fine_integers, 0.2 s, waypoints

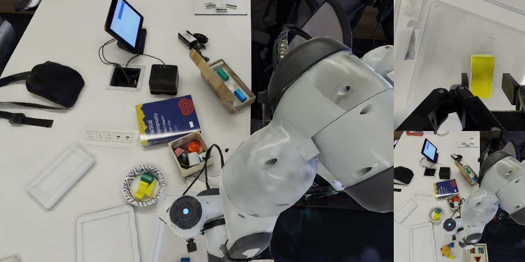R 435 220 35, -1 -1 -100, -26 96 0, 47. Camera 416 327 933, 2 -48 -88, -100 -7 2
43529,22048,3541,4183,-31057,71,4716

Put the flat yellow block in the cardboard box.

43660,22034,2668,4206,-31068,67,4695
